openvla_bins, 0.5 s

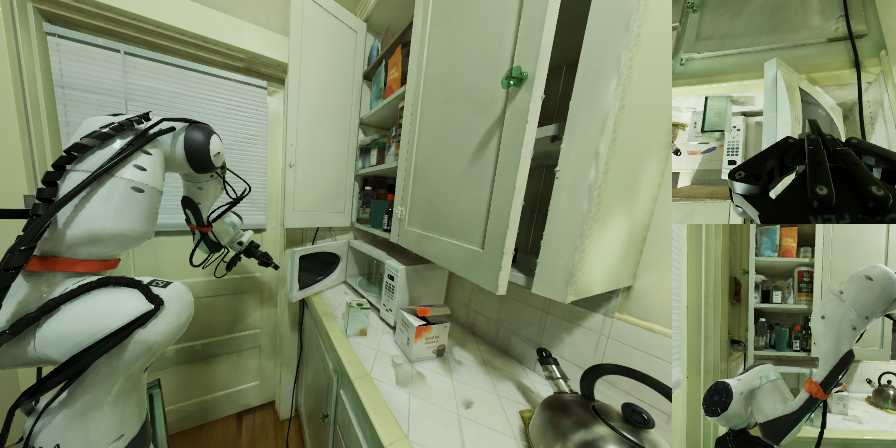R -275 200 892, 74 62 25, -20 -16 97, 0. Camera 496, 7 -99 -13

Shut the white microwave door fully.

140 127 140 127 134 129 0
